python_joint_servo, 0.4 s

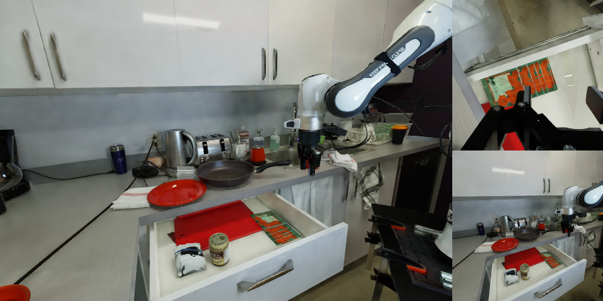R joints 6 -13 -5 -146 -7 134 -27, 440 -2 119, 2 -5 -100, -55 84 -5, 64. Camera 359 716 375, 51 -83 -23, -86 -51 -6
arm.servo_j([0.105, -0.232, -0.088, -2.549, -0.118, 2.341, -0.468])
arm.gripper.move(0.064)

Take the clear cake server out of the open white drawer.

arm.servo_j([0.160, -0.033, -0.066, -2.536, -0.048, 2.518, -0.568])
arm.gripper.move(0.056)
